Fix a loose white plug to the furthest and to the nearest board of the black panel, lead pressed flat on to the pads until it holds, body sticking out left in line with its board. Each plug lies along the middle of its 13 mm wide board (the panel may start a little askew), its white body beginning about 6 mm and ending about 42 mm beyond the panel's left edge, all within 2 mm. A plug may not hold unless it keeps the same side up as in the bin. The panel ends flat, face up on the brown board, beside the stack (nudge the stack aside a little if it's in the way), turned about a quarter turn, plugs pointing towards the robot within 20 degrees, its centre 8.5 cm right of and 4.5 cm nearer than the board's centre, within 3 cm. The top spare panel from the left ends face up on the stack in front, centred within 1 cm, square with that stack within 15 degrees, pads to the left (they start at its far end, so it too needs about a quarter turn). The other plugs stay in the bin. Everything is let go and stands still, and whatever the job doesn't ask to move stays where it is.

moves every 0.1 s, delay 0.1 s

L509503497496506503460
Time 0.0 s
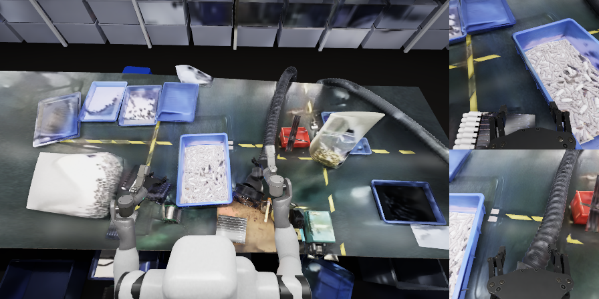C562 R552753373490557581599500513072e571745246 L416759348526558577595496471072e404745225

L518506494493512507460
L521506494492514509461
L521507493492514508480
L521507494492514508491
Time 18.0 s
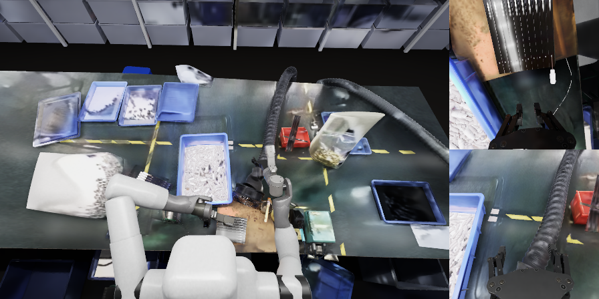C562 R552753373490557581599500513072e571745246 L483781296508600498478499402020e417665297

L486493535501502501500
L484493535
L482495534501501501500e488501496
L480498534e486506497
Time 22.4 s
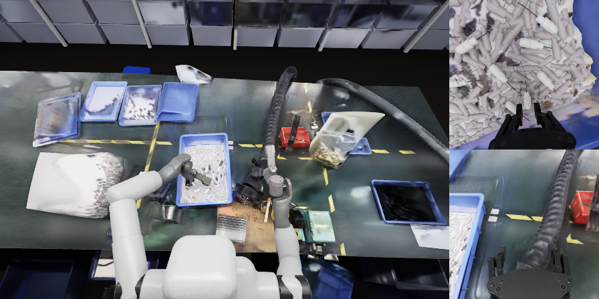C562 R552753373490557581599500513072e571745246 L455796349504600499468500405021e413683297

L501505499e497509498
L500505499
L499505499
L500505500
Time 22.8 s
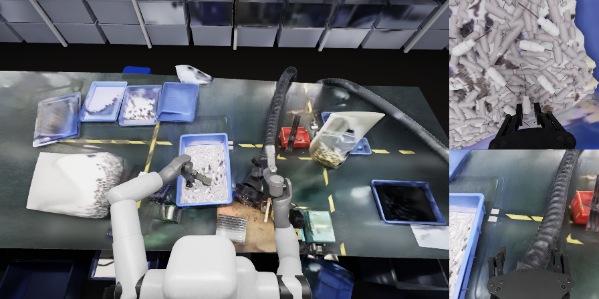C562 R552753373490557581599500513072e571745246 L455799349504600498470499405021e413686297

L501504500
L501504501
L501504501
L501504500
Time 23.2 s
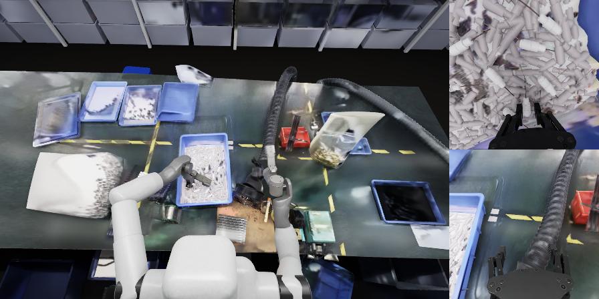C562 R552753373490557581599500513072e571745246 L455801349504600498470499405021e413687297

L501504500
L501504500
L500500500
L500500500
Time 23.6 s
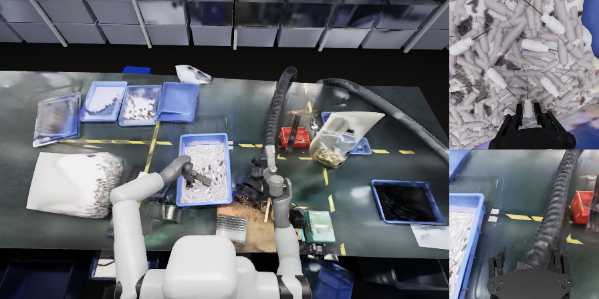C562 R552753373490557581599500513072e571745246 L455801350504600498470500405021e413688297

L500499500
hold
hold
L500500499500500500480
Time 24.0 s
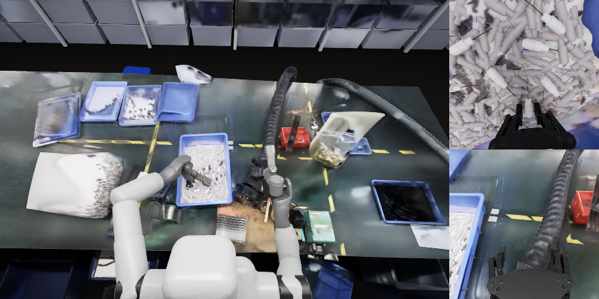C562 R552753373490557581599500513072e571745246 L455801350505600498470500405021e414688297

L500501499500500500480
L500502500500500500490
L500502500500500500491
L500502500500500500491
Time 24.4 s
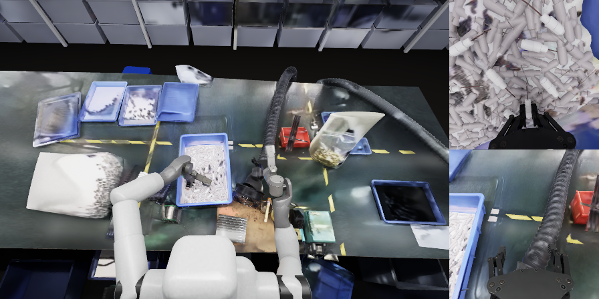C562 R552753373490557581599500513072e571745246 L455801349504600498470499405010e413687297

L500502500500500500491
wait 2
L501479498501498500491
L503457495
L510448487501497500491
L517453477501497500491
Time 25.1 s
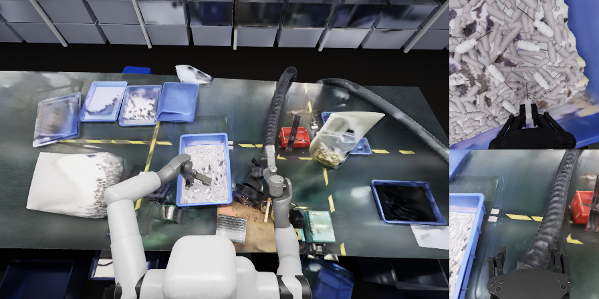C562 R552753373490557581599500513072e571745246 L455791347503600498472499404006e410682296

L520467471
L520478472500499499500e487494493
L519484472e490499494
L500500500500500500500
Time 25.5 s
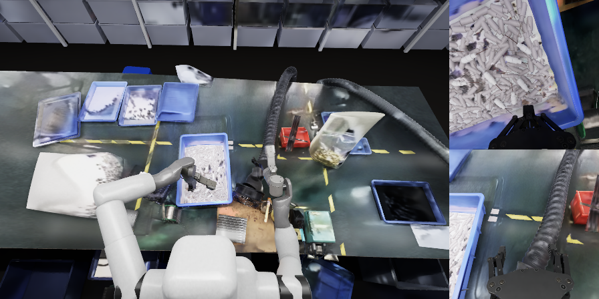C562 R552753373490557581599500513072e571745246 L462779336503600498475499403000e405675294

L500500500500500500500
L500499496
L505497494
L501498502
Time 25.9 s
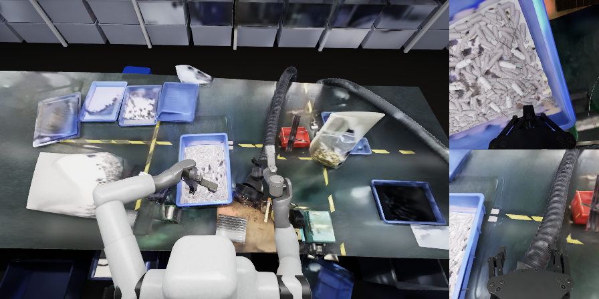C562 R552753373490557581599500513072e571745246 L463779334503600498475498403000e404675294

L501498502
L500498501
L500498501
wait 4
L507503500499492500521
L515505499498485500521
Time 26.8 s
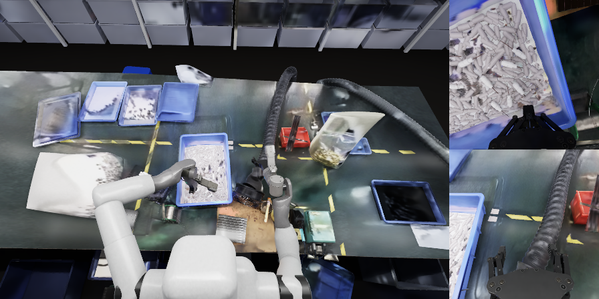C562 R552753373490557581599500513072e571745246 L464779334503600498481499402004e405676294

L519507498497484500516
L519507498497483500500
L519507498498483500500
L519508497497483499500
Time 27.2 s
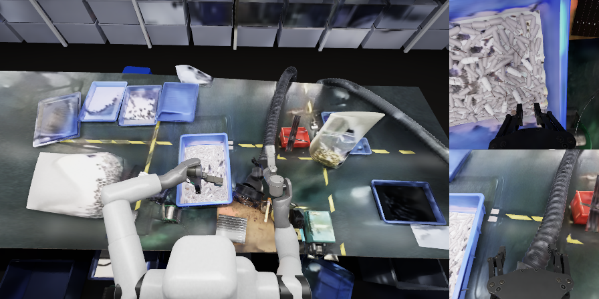C562 R552753373490557581599500513072e571745246 L471781334503600496507496400020e409682296

L519508497497483499500
L519508498497483499500
L519510497497483498500
L516511497497483498500
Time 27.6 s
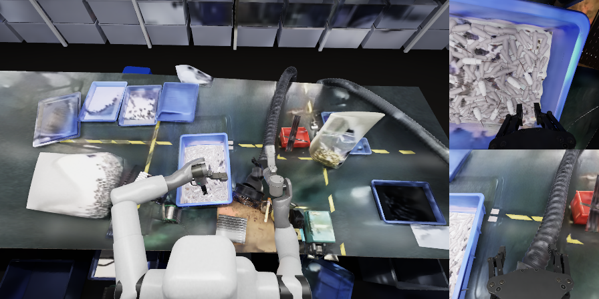C562 R552753373490557581599500513072e571745246 L477783333506600493529492405020e412689297

L507507500499490500500
L502507502500492501500
L504509500499489500500e505500502
L503510499499490500500
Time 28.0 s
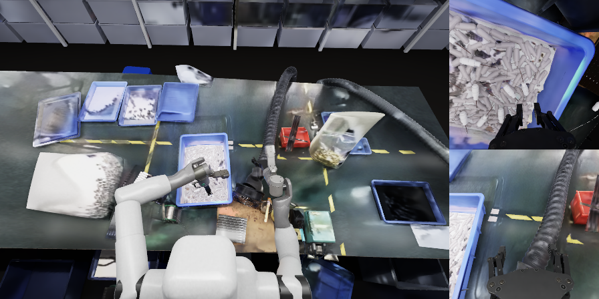C562 R552753373490557581599500513072e571745246 L481787332510599492548488413020e415691297

L501509500499492500500
L502508499498492499500
L501508500499492499500e503497502
L501509500499492499500e504493503
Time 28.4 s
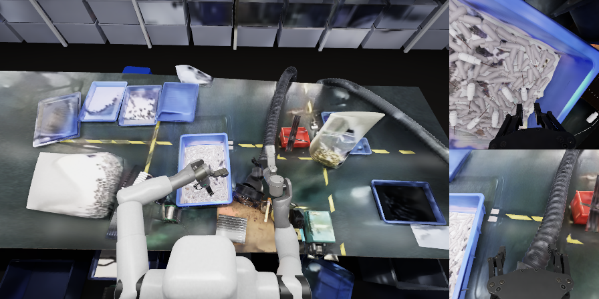C562 R552753373490557581599500513072e571745246 L483789332513599491558485420020e416693297

L497507502500494501500
L499504500
L500502499e503497501
Le503496501
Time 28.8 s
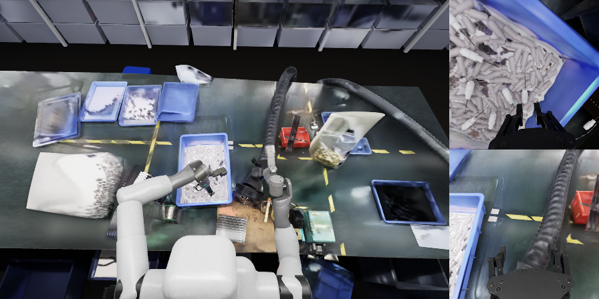C562 R552753373490557581599500513072e571745246 L482791332513599492563486424020e416691298

hold
hold
hold
hold
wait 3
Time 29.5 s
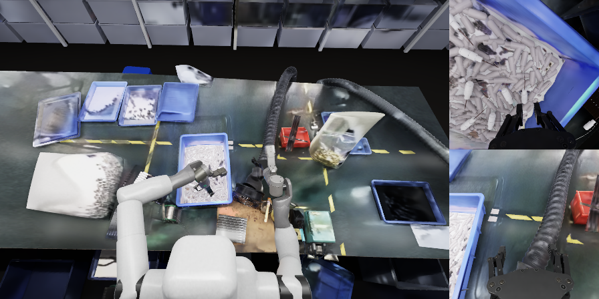C562 R552753373490557581599500513072e571745246 L482791332512599492563486423020e417691298

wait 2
L500502500501501499500
L501505500502501498500
L499506499
L498507497501500498500e500489501
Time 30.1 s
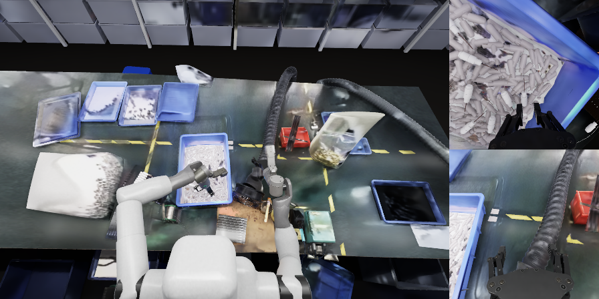C562 R552753373490557581599500513072e571745246 L483792332514599494561486422020e416690298

L498508498502501497500e499486501
L495505500503501499500
L498506499502500499500
L498507499502500498500
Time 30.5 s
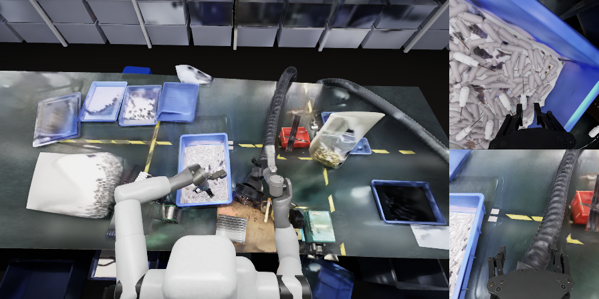C562 R552753373490557581599500513072e571745246 L483795332518598497560486422020e415688298

L497507498e498497500
L498507497501501498500e498496500
L498506499503502498500
L498506498
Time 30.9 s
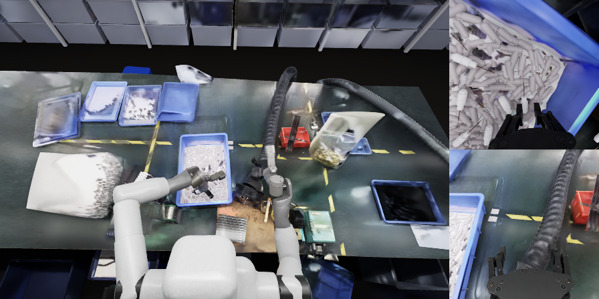C562 R552753373490557581599500513072e571745246 L483797331522598499559486420020e414688298

L498507498
L499508499
L499507500
L499506500
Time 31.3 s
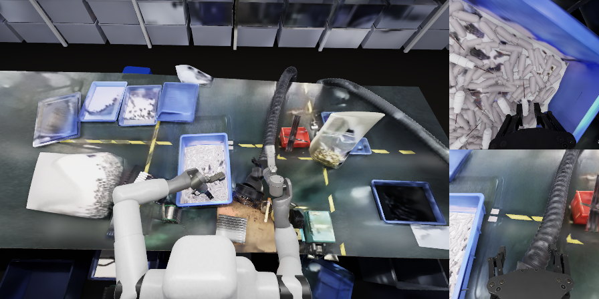C562 R552753373490557581599500513072e571745246 L483800331522598500559487420020e414689297

L499506499
L499506498
L499505499
L499505500
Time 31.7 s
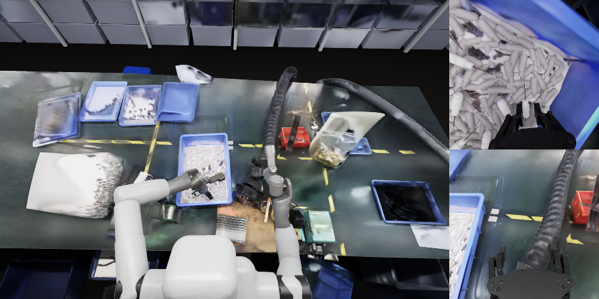C562 R552753373490557581599500513072e571745246 L483801331522598499559487420020e414690298

L499505500
L500500500
hold
hold
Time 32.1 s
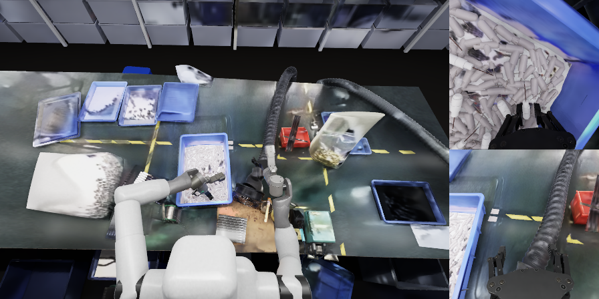C562 R552753373490557581599500513072e571745246 L483801331522598499559486420020e415690298

hold
hold
L500500500500500500480
L500501500500500500480
L500502500500500500490
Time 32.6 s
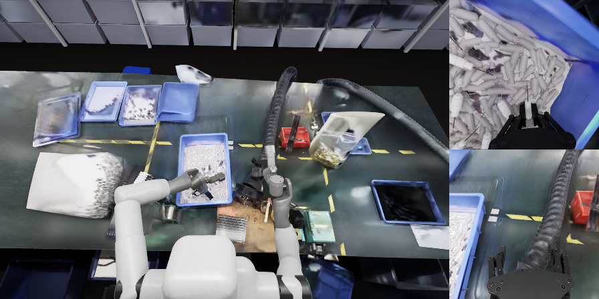C562 R552753373490557581599500513072e571745246 L483801331522598499559487420010e415689298

L500502500500500500491
L500502500500500500491
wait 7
L500478498499507501491
L500455496498515502491
L501444493500518502491
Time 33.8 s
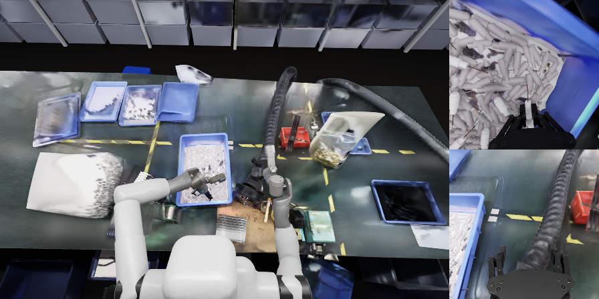C562 R552753373490557581599500513072e571745246 L483793329520598494550485415010e415685298

L498448485500517503491
L499467474499515503491
L500483470500513502491
L499491464499512502491
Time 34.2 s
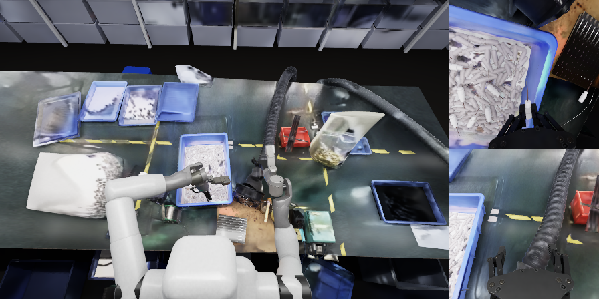C562 R552753373490557581599500513072e571745246 L483779319514598490530486405010e414672297

L501498466500512502491
L503505467500512502491e510489502
L504509467499512502491e515489503
L506518483500513503491
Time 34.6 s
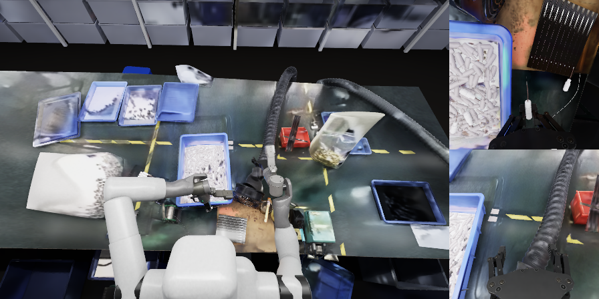C562 R552753373490557581599500513072e571745246 L484780305510599487513486402010e417670298

L509527496500513503491
L510528498499511503491
L505516499500506502491
L502513500500504501491
